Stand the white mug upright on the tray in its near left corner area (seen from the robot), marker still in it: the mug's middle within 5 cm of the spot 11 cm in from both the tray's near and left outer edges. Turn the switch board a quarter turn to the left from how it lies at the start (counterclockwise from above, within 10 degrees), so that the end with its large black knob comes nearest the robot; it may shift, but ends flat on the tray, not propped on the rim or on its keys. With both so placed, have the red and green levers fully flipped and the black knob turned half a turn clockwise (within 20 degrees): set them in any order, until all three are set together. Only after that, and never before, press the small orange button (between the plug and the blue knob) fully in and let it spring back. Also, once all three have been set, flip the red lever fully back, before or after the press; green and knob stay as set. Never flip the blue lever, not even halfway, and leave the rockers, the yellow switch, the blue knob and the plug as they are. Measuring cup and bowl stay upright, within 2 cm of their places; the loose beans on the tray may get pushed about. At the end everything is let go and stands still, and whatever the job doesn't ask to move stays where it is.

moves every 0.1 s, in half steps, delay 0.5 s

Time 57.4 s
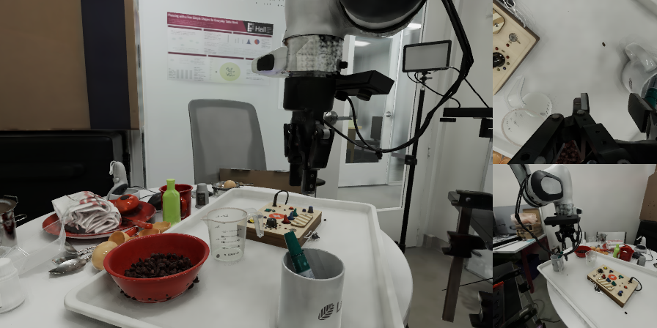C510 R522531365498600500523501403042e594380337

R474524603498492495500
R473538600498492495500
R472550597497490496500
R473560591497490496500
R475554563497492496500
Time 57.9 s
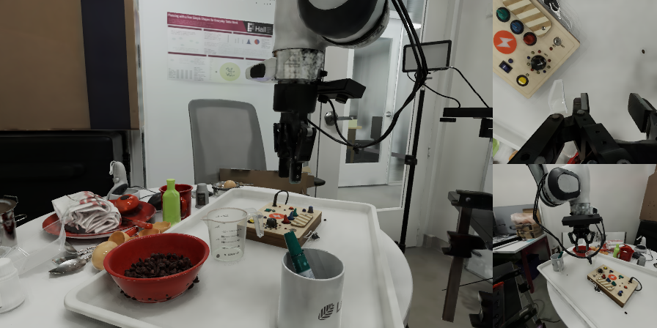C510 R520531382498600501526501404042e591382343

R478564543497492496500
R479566526497492496500
R480568519496492498500
R480564519498494499500
R481558522
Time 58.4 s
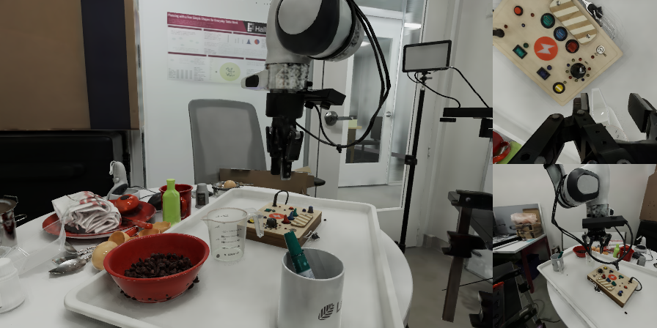C510 R518535401499600501530502405042e585388350

R481552522
R481546517499494502500
R482542514499494502500
R483542512499494502500
R483540512499494502500
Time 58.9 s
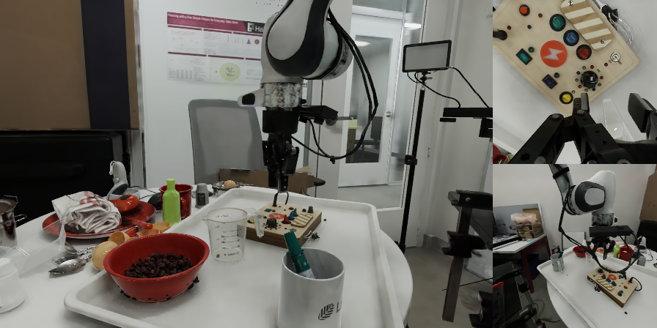C510 R517543405501600500533500406042e580394355

R484540510499494502500
R484534510
R484528510
R484524510
R484520510
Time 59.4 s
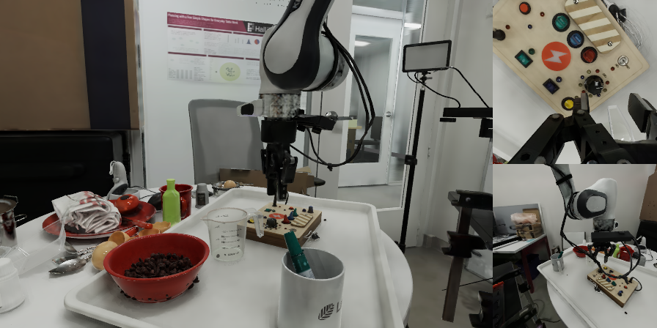C510 R517548406501600500534500406042e578398357

R487518509
R492514507
R496508503
hold
hold
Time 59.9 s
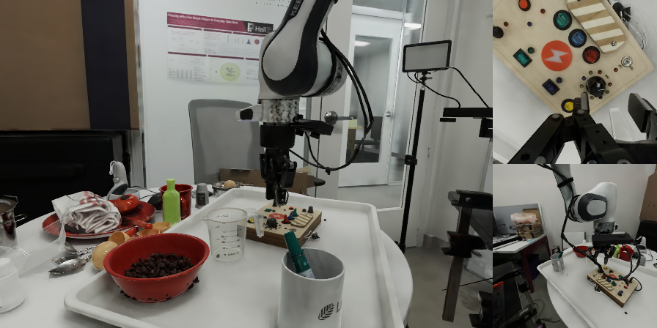C510 R516550406501600500536499407042e576399358

R501496498
R501496498
R503496499
R504496497
R504496497
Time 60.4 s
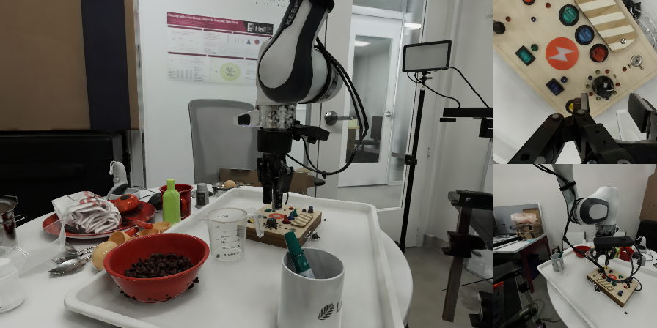C510 R515553408500600500537500407042e575402359

R504496497
R504496497
R504496497
R504496497
R504496497
R504496497
R504496497
R504496497
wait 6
R497514501
R496526503
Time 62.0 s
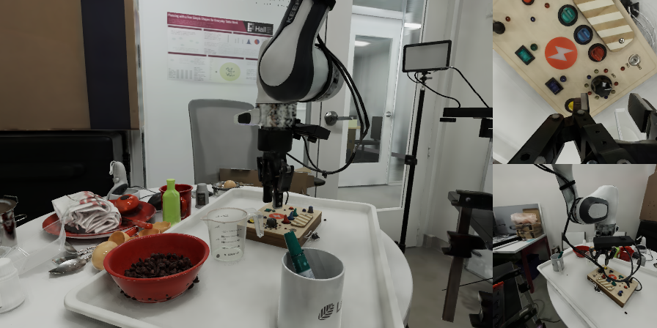C510 R515552407500600499537500407042e575401359

R496536503
R496544505
R493548506
R492546507
R489538508
R489536510
R489534510
R489534508
R489530508
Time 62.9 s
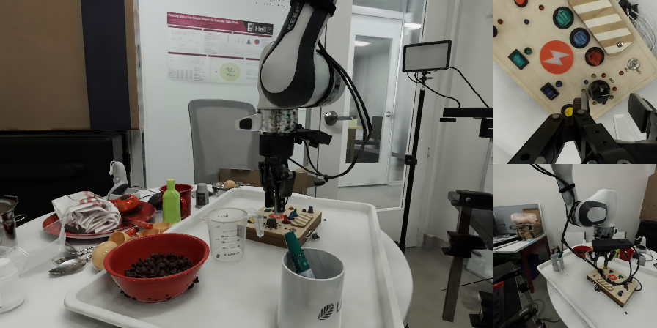C510 R516555407501600500536499407042e574403359

R489526510
R488522512
R488520512
R489516510
R492514507
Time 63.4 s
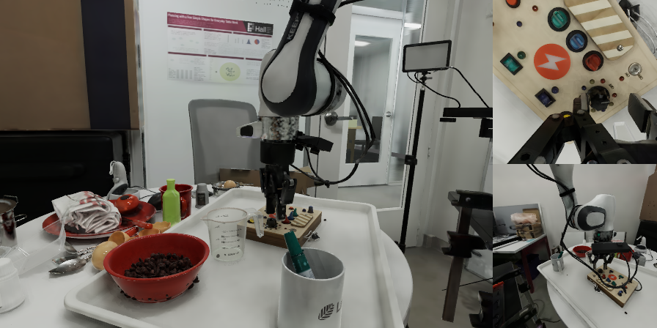C510 R517559406501600500536500407042e573405360

R494508504
hold
hold
R501496498
R504496497
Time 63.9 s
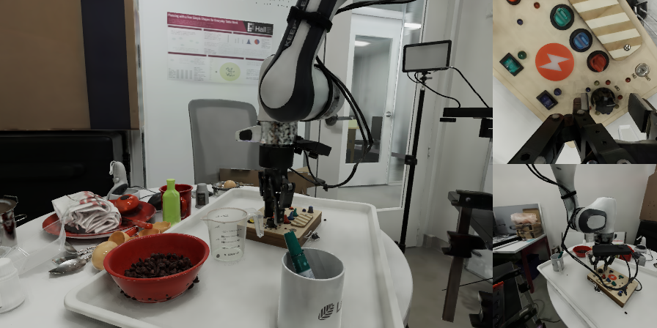C510 R516561407500600500536500407042e572407361

R504496497
R504496497
R504496497
R504496497
R504496497
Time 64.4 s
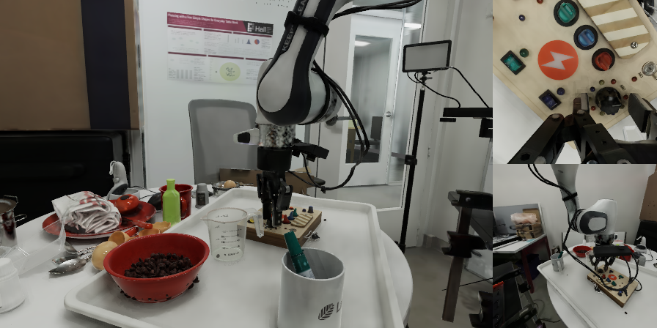C510 R515562407500600500537500407042e572408362

R504496497
R504496497
R504496497
R504496497
R504496497
R503496499
R503496499
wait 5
R500500500500500500460
R499500502500500500460
R499500502500500500462
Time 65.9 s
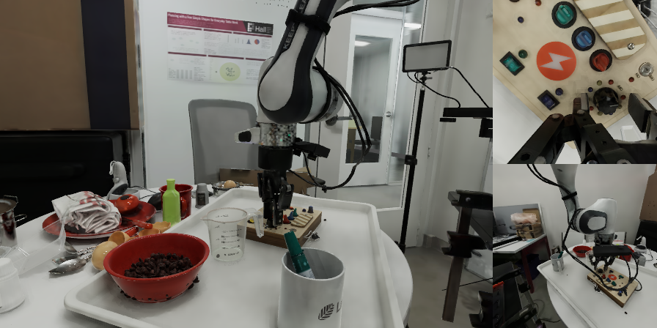C510 R516562407500600499537499407042e572408362

R500500500500500500472
R500500500501500498478
R500500500501500498478
R500500500501500498478
hold
hold
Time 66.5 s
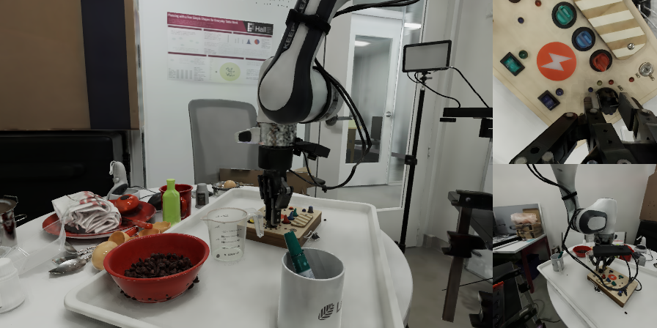C510 R516562407500600499536500407022e572408362

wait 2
R509498513500484500490
R518494522500466500490
R526494530500450500490
R532494535500444500490
R536494532499442502490
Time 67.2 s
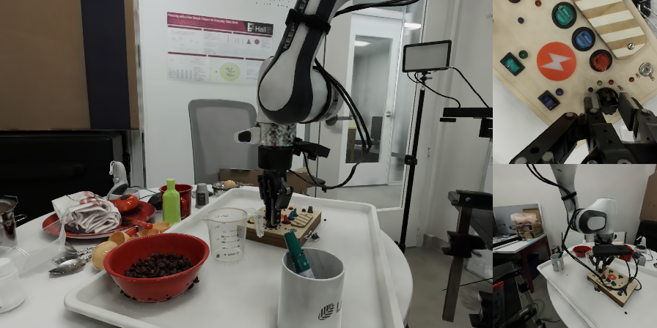C510 R516562407500600500537500407022e572408362

R534494527496440503490
R532494522496438503490
R527494517498438504490
R525494514498438504490
R524494511498438504490
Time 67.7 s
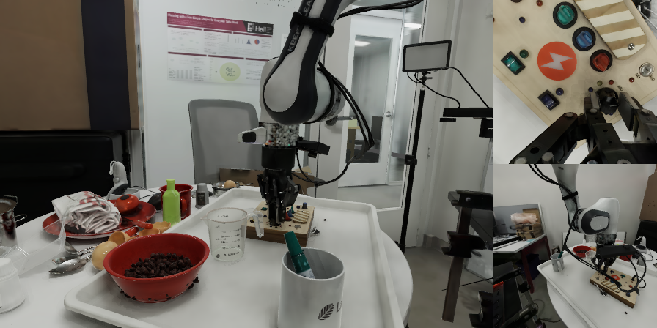C510 R519562411501600501556500417022e573408364

R523494508498436504490
R522494506497436505490
R522494504497438505490
R521494503497438505490
R520494500497438505490
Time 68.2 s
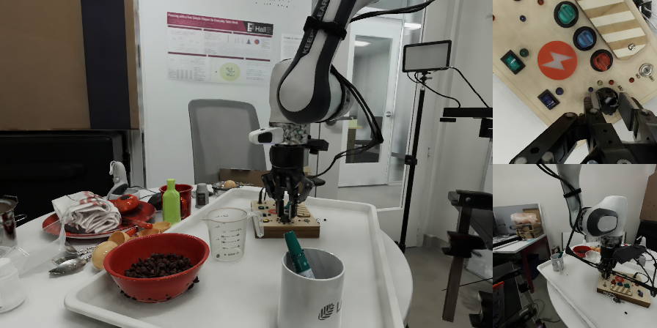C510 R525562416502600501582498443022e578407370

R519494498497436505490
R518494495499436506490
R519494493499436506490
R518496491499440506490
R517498488497444505490
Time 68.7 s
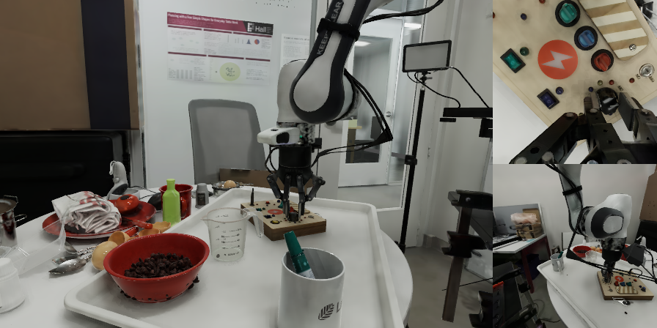C510 R530561418503600500597498477022e583406374

R512500488497454505490
R510502487497456505490
R511504485497454505490
R509504486497458505490
R506504487497470505490
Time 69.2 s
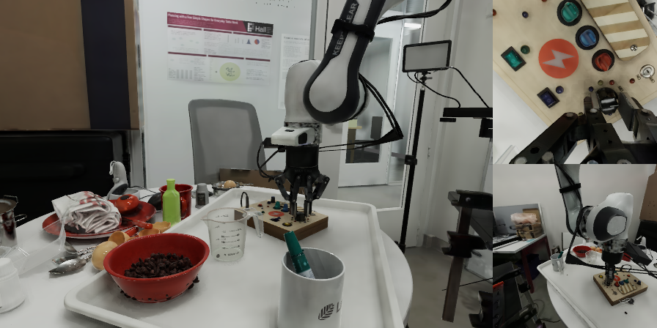C510 R534562418502600500599498514022e587405378

R502504490497482505490
R500504491498490504490
R500504491498492504490
R500504491498492504490
R500504491498494504490
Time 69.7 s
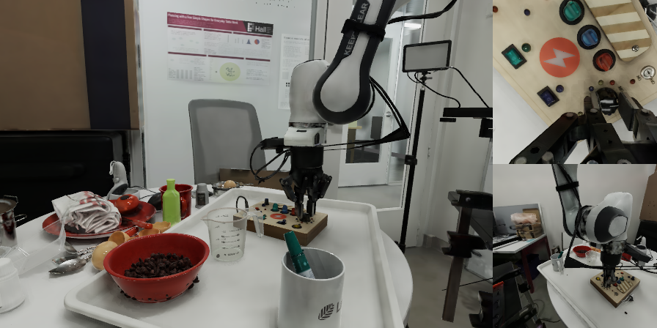C510 R536562417502600500593498538022e589404379

R499504493
R498504495
R498504495
R498504495
R498504495499518502490
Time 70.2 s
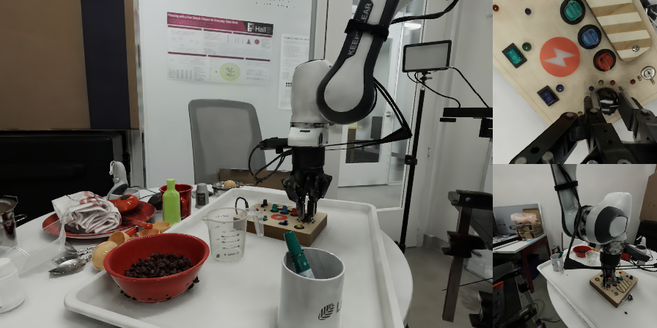C510 R537562417502600500590498543022e590404380

R498504495499534502490
R498504495499576502490
R498504495499612502490
R496504494500636500490
R496504494501646498490
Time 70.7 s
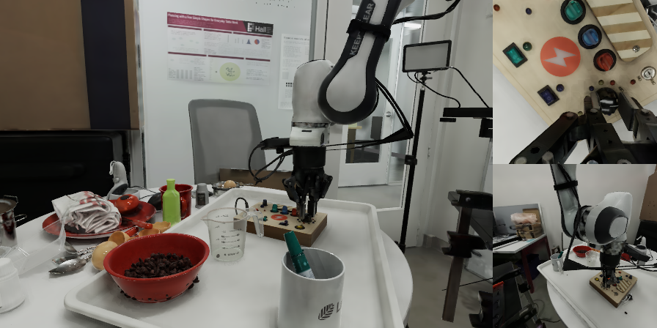C510 R537562416501600500590499544022e591404381

R496504494502650496490
R495504496502652496490
R495504496502654496490
R495504496502654496490
R495504496502654496490
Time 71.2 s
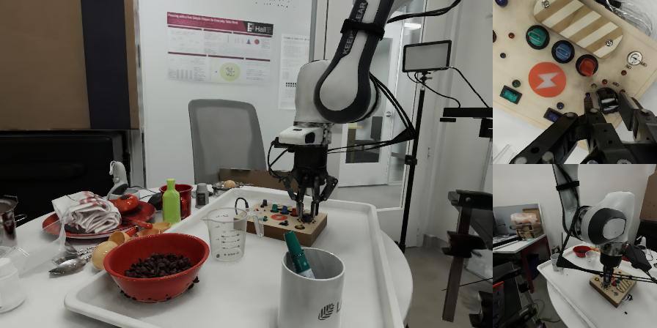C510 R537561416499600499600501502022e590403379

R496504498499654497490
R496504500499654497490
R496504503499654497490
R494508504500654496490
R494512504499654497490
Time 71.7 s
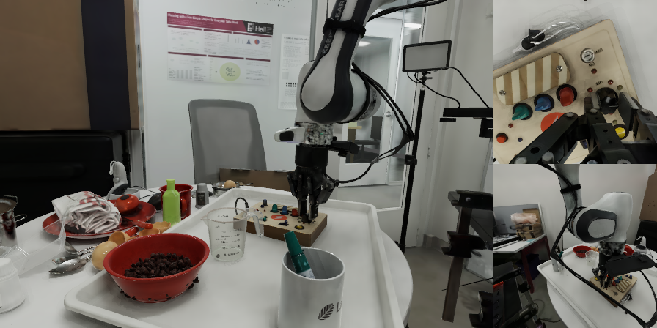C510 R537561416499600499552500415022e583403372

R491514505499654497490
R490514507497654496490
R490514507497610496490
R490516507497566496490
R490516507497532496490
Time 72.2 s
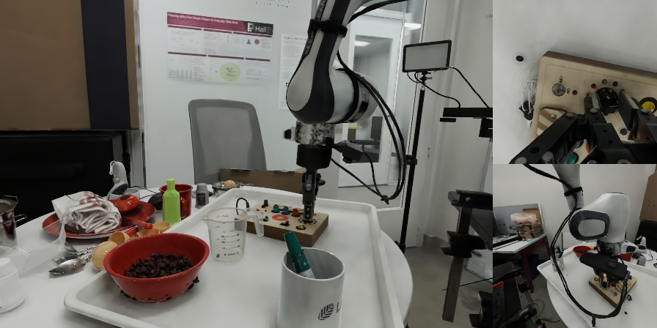C510 R538561415499600500461500408022e577403364

R490516507497518496490
R500500500500500500490
R500500500500500500490
hold
hold
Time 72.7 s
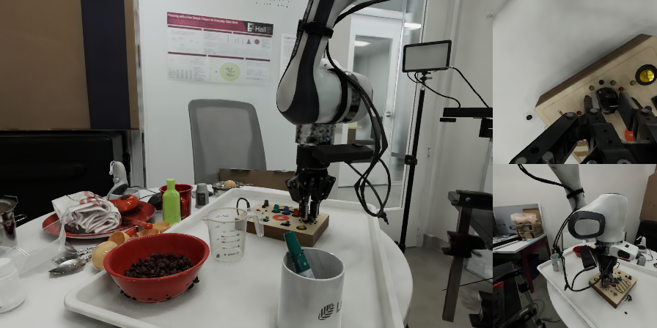C510 R538561415499600501411500455022e572405358

hold
hold
hold
hold
R500500500500502500514
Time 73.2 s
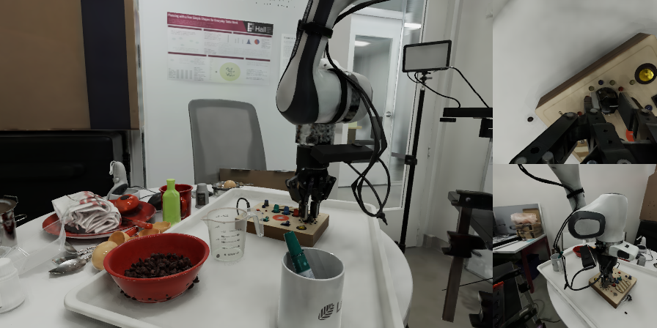C510 R538561415499600501410500456022e572405358

R500500500500502500514
R500500500500502500514
R496498503500502500506
R489496506
R489496506
R488496503
R490498502
R493500501
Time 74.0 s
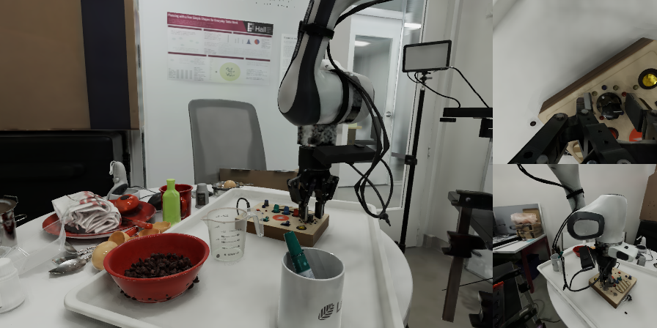C510 R539562414500600500410500457036e572405358

hold
hold
R502490501
R502476501
R497458501498498499500
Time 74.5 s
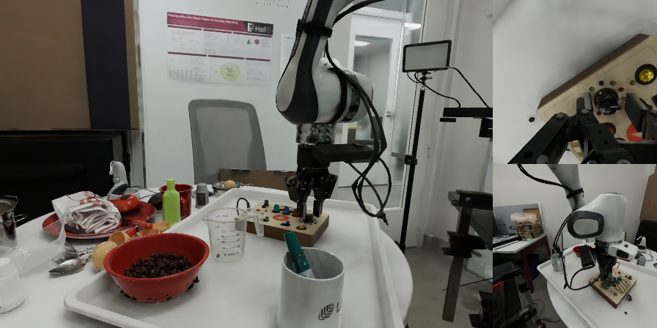C510 R538561415499600502410500457036e572405357

R492442498
R484444497498482499500
R478454496498468499500
R476468495498458499465
R476480500498452499465
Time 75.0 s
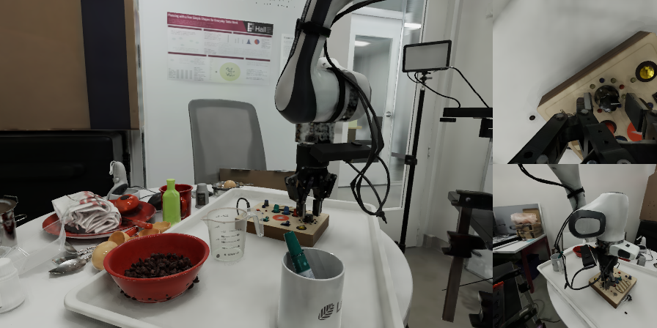C510 R538561416500600501410500457036e571405356

R477490502498450499469
R476496504498448499478
R480510504497454501488
R484520506497462501500
R490526507497470501500
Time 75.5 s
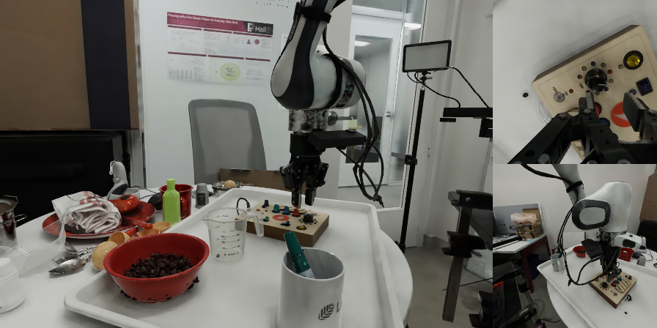C510 R534555417500600501417501444027e573402354

R492524507498476499500
R494524508500478500500
R495522506500480500500
R495520506499478502500
R495520506501478503500
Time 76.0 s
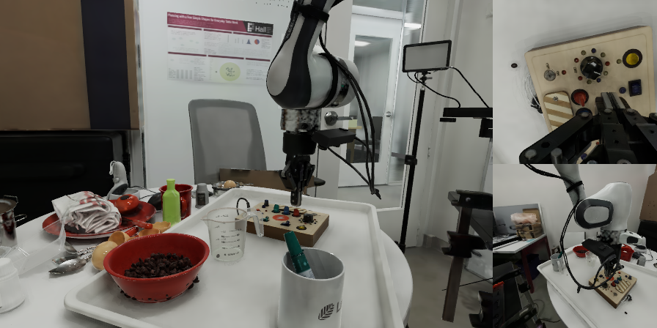C510 R530555417500600500435500424000e573403356

R495514506501484503500
R494508508503490504500
R492504507503494504500
R492500507503496504500
R493500506
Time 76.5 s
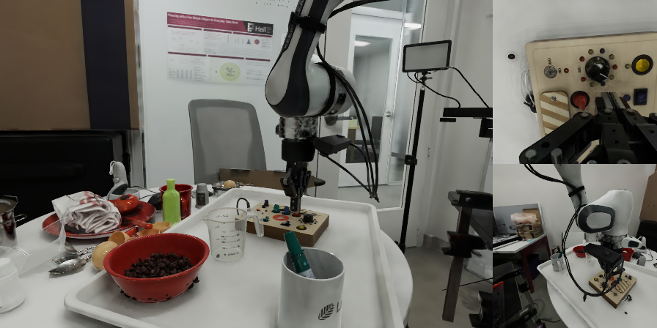C510 R530559418501600499446500416000e572405358

R493500506
R496500505
hold
hold
hold
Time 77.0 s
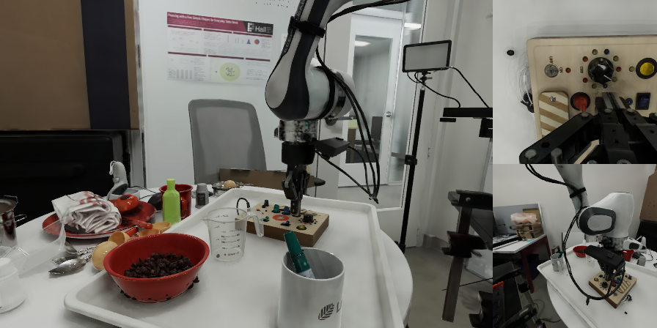C510 R530560418501600498449499414000e572407360

hold
R499498497
hold
hold
hold
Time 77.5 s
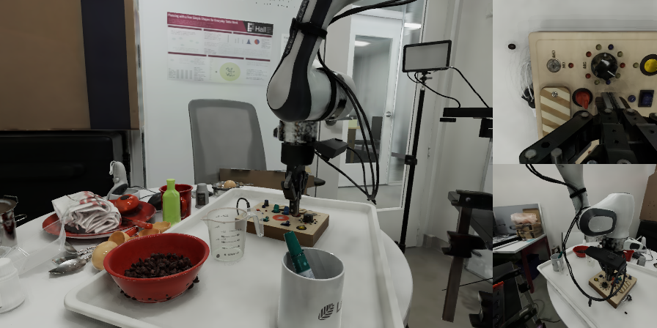C510 R530561419500600500451500413000e573407362

hold
hold
hold
hold
hold
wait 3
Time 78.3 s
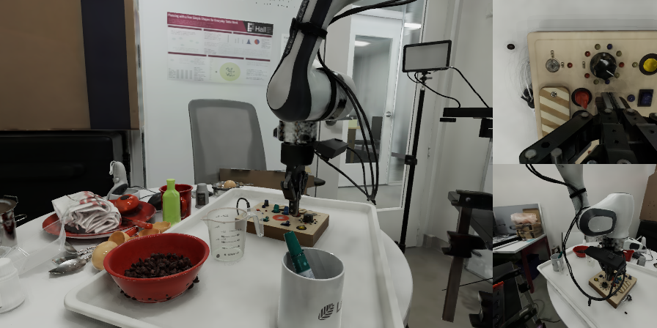C510 R529561419500600500450500413000e573407362

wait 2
R503498499501500498540
R503498499501500498540
R504498500501500498540
R504500500500500500531
R506500501500500500522
R508500502500500500512
R507500503
R504500502
R500486500
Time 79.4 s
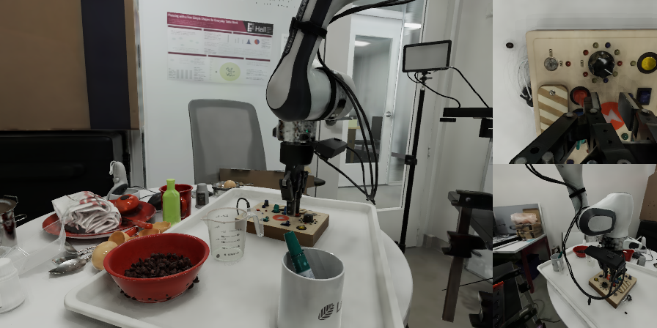C510 R529560418500600500450500413027e572407361

R500472500
R497454507
R493440510
R487452533498498499460
R481468555496500498460
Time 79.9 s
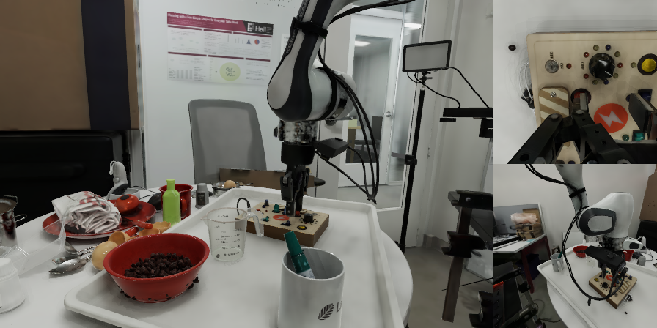C510 R530560419500600500450500413043e573406361

R483486551497500496461
R477502562497500496471
R474512565496500498480
R471520566496500498490
R477524553
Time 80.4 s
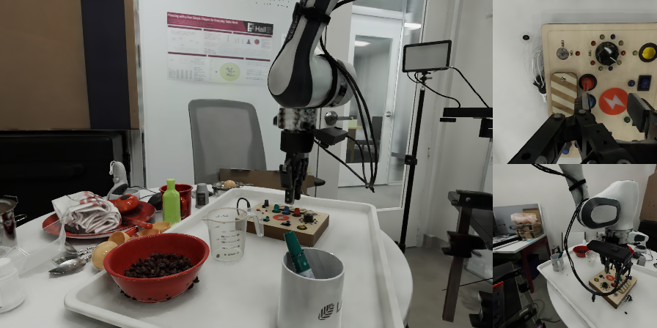C510 R529553422499600501451501413035e575403360

R480538539
R481546526
R480550519
R481548517
R480540515
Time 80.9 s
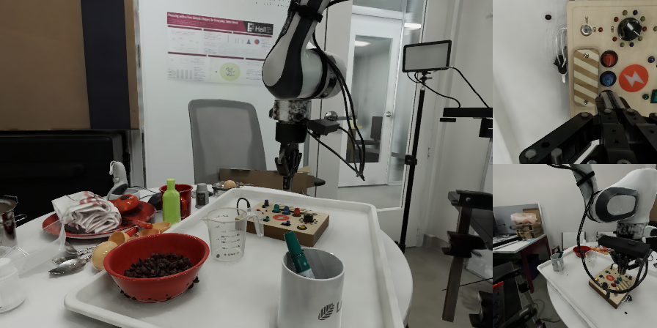C510 R527549431499600501450501413000e575403362

R481538511497496501500
R481536507
R482538505
R482538505
R481534507
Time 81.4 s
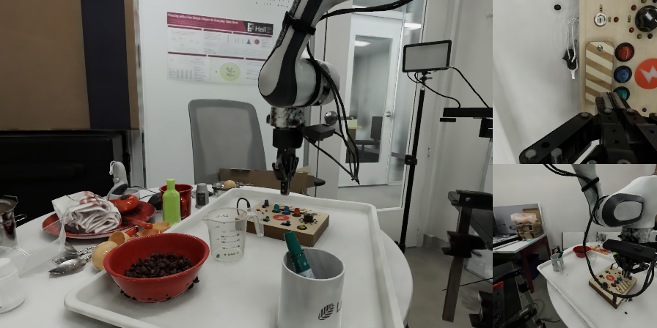C510 R526554436501600502450502413000e573408365

R482528509
R481524511
R481522511
R482520509
R485518508
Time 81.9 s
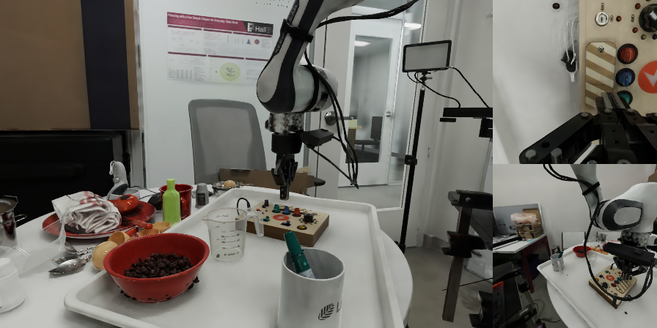C510 R526557436502600501450502413000e572411366

R490514507
R494508504
R495502502
R498498499
R499496497
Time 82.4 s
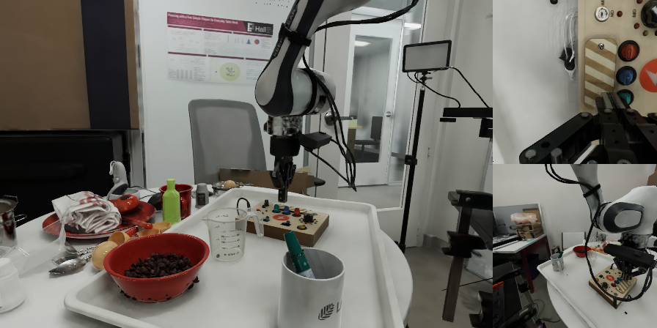C510 R525559436501600500451501413000e572413367

R502496496
R502496496
R502496496
R502496496
R502496496
